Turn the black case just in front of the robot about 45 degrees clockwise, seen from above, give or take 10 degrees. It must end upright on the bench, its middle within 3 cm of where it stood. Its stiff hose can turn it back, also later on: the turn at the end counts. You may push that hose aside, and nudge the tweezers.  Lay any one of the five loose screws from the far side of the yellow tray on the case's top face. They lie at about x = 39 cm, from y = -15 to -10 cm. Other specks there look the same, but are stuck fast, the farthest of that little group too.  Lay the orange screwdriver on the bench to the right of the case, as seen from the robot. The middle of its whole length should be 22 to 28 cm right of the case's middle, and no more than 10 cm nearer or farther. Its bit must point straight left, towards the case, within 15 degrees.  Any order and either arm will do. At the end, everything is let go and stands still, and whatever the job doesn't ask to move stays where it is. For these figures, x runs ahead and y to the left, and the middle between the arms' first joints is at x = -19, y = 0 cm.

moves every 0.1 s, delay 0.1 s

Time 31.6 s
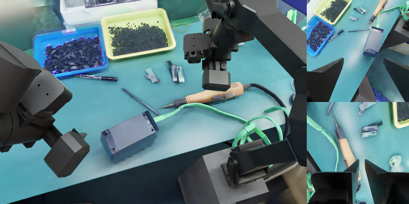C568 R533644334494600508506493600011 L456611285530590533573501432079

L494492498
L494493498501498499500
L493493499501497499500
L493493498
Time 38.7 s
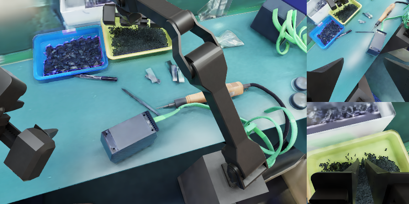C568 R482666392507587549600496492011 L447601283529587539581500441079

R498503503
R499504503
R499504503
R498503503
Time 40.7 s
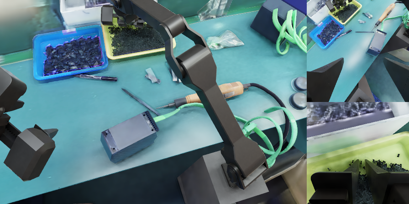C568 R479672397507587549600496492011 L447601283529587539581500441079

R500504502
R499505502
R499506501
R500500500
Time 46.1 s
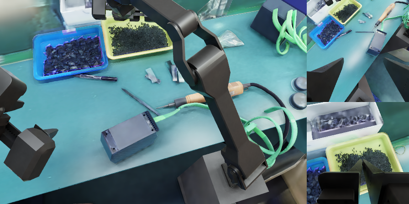C568 R478649383507586550600496494001 L447601283529587539581500441079

R483484460498486499500
R481481448497482499500
R483480438497480499500
R487480429497477499500
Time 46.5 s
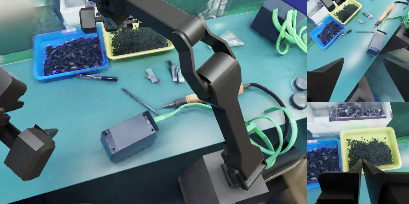C568 R471642367497588548599496514001 L447601283529587539581500441079

R493483423497475499500
R499486420497474499500
R506491420497473499500
R512496422497473498500
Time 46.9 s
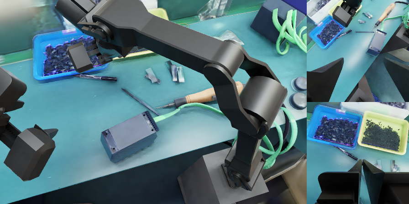C568 R469635336482590540588496547001 L447601283529587539581500441079

R518500427498474499500
R522504433498475499500
R524508441498478499500
R523510451499480499500
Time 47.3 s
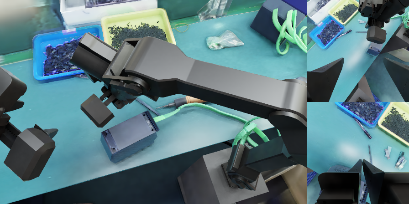C568 R476634308471591529566497575001 L447601283529587539581500441079

R521510462499484500500
R516508473499488500500
R509505484500493500500
R504502494
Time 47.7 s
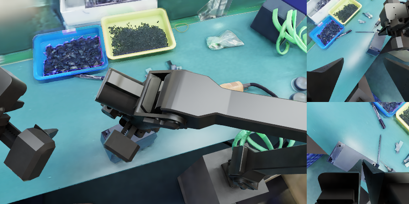C568 R483637294466592521550499587001 L447601283529587539581500441079

hold
hold
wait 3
R499502499
R498503498
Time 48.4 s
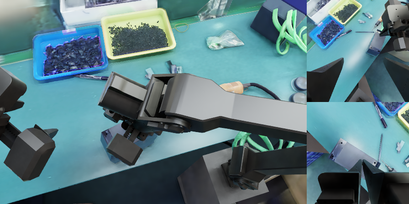C568 R484638293465592521548498587001 L447601283529587539581500441079

R497503498
R497504499
R497504499
R498504499
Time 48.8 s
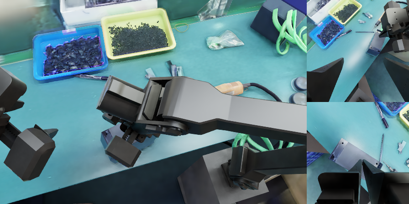C568 R483639292465591521548498588001 L447601283529587539581500441079

R499503499
R498503499
R497503499
R497504498
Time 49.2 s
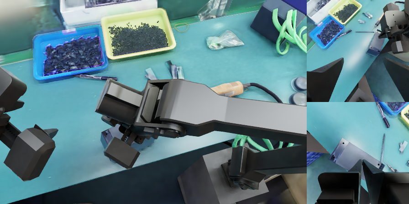C568 R482640292465591521548498588001 L447601283529587539581500441079

R498504498
R498504498
R498504499
R499503499
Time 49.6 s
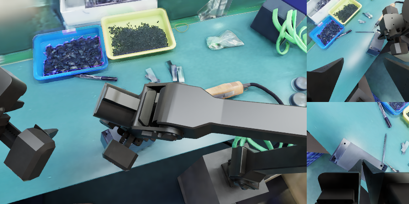C568 R481641291465591521548498588001 L447601283529587539581500441079

R499503500
R499504500
R498505499
R499505499
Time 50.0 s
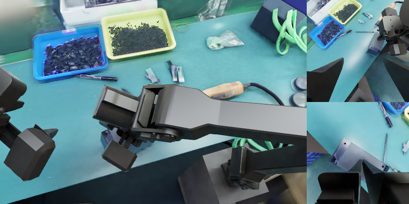C568 R481643291465591521548498588001 L447601283529587539581500441079

R499504500
R500505500
R500505500
R500503500
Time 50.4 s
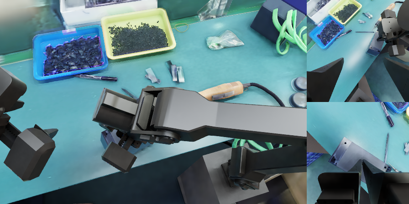C568 R481644290465591521548498588001 L447601283529587539581500441079

R499503500
R500504501
R500500500
R500500500
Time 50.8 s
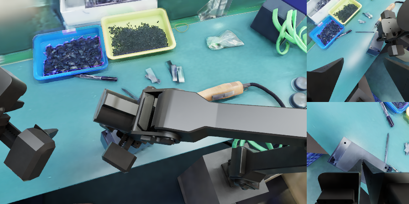C568 R481645290465591521548498588001 L447601283529587539581500441079

R500500500
hold
R500499500500500501514
R500499500500500501514
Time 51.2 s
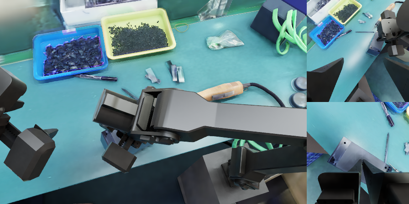C568 R481645290465591521548498587005 L447601283529587539581500441079

R500490500500500500507
R500480499
R505469498500500500519
R510464497500500500519
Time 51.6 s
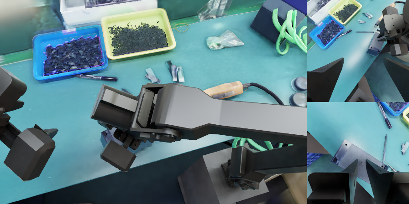C568 R481639290465591521548498588021 L447601283529587539581500441079

R515459496500500500534
R516458495500500500524
R510475497500500500513
R503491499
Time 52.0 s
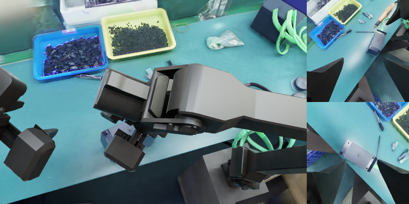C568 R486624289465591521548498588062 L447601283529587539581500441079

hold
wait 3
R500501502
R503501506500502500500
R507503514499505498500
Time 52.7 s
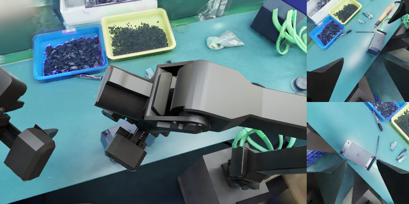C568 R486623289465591522549498587060 L447601283529587539581500441079

R510504521499508497500
R514506526499509496500
R519506531499511496500
R525508535499513495500
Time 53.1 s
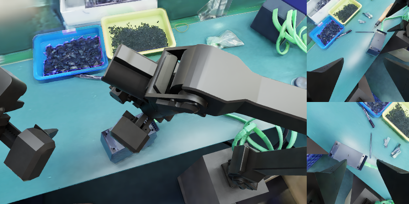C568 R491625298471593524558497581060 L447601283529587539581500441079

R529509537498515495500
R534510537497517495500
R540510536496518495500
R546510534495518495500
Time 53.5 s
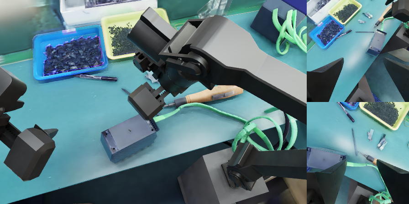C568 R506628315485595526576494564060 L447601283529587539581500441079

R550511531494519495500
R553510527494519495500
R555510522494520496500
R557510516493521497500
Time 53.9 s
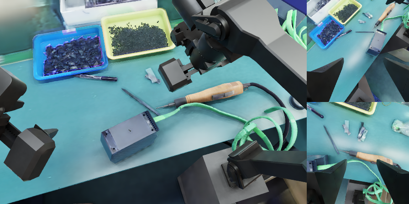C568 R524631324496598522589494545060 L447601283529587539581500441079

R557510510493520498500
R556509505493520499500
R555509500493519500500
R552508494493519500500
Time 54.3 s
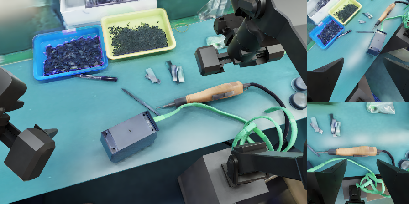C568 R546635328503599512598494519060 L447601283529587539581500441079

R548508490493518501500
R543507488494517502500
R539506486495516502500
R533505485495514502500
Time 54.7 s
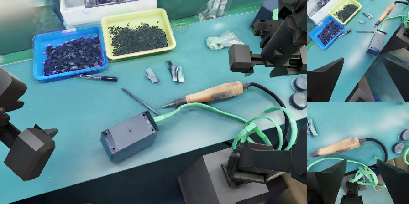C568 R565638324503600503600497494060 L447601283529587539581500441079

R528505484496512503500
R522504486497510503500
R517503488498509502500
R512502491498506501500
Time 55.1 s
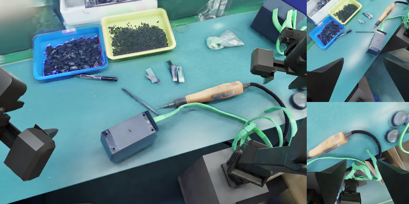C568 R576639318500600498598500478060 L447601283529587539581500441079

R507502495499504501500
R502501497
hold
hold
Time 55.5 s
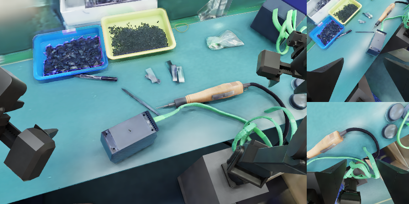C568 R578640316499600496596500473060 L447601283529587539581500441079

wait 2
R503504497500496500491
R506508494500492500491
R508510491499490500500
R508509492500490500500
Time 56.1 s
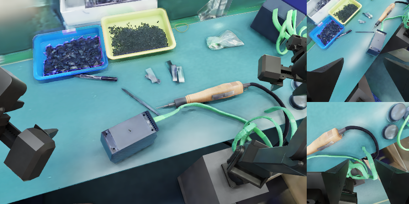C568 R579641315498600496598501480052 L447601283529587539581500441079

R508509492500490500492
R507510492500490500492
R507510492500490500500
R507509492500490500500
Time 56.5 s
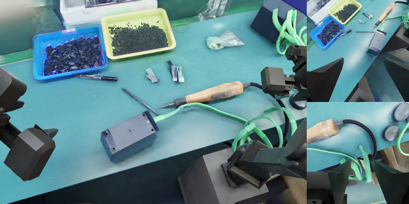C568 R582645311498600496600502494043 L447601283529587539581500441079

R506511494500493500500
R504513495500496500500
R504514496500497500500
R503512496500497500500
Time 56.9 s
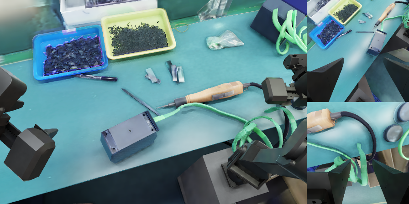C568 R584650309498600497600502502043 L447601283529587539581500441079

R502512497
R501514498
R501514499
R501513499
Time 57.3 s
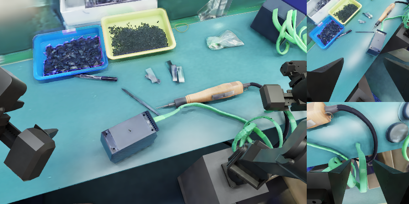C568 R585655308498600497600502504043 L447601283529587539581500441079

R500507499500500500465
R500502499500500500465
R500500500500500500480
hold
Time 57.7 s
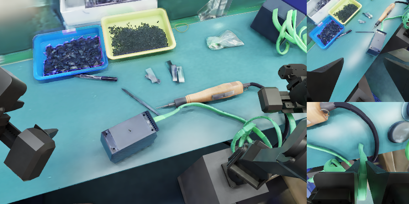C568 R585657307498600497600502504007 L447601283529587539581500441079

hold
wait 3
R499500506
R498500511
R498500514
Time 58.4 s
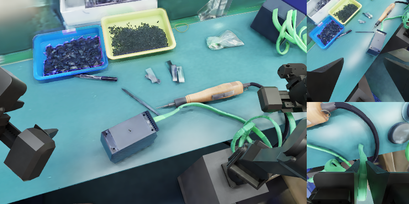C568 R585657308498600497600502505008 L447601283529587539581500441079

R499500513
R499500513
R498500514
R499500509500500500535
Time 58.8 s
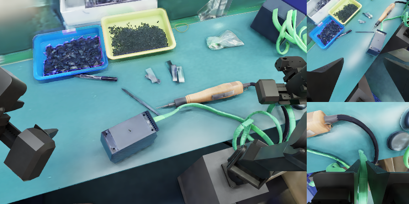C568 R584658314498600496600502505008 L447601283529587539581500441079

R500500503500500500535
R500501500500500500521
hold
hold
